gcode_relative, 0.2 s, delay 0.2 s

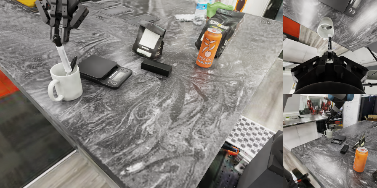R 633 206 211, -31 53 -79, -86 -50 0, 15. Camera 207 454 416, 42 -64 -65, -80 -59 6

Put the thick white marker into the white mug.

G91 G1 X0.9 Y-1.6 Z-8.8 A0.0 B0.0 C0.0 S0.0
